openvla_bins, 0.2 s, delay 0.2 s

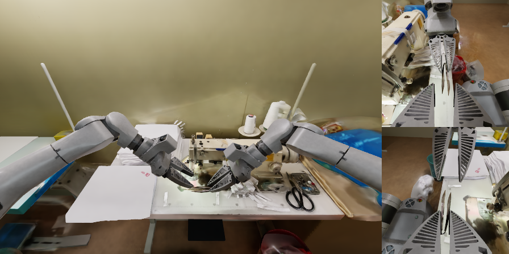R 85 242 620, -67 67 33, -11 -53 84, 18. L -4 204 599, 71 61 35, -4 53 -85, 45. Base. Camera 664, -1 -85 -53

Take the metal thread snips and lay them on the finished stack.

128 128 128 128 128 128 9 135 132 132 129 127 127 95 128 128 128
